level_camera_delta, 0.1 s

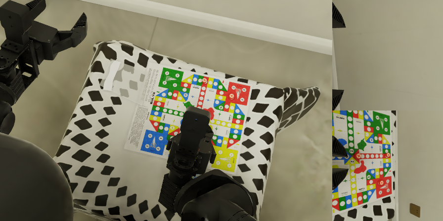R 76 917 309, 22 69 69, 96 -1 -30, 19. L -219 784 554, 37 27 89, 92 0 -39, 94. Camera 967, 0 93 36, 100 0 0

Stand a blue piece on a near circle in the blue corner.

R495499484488513506499
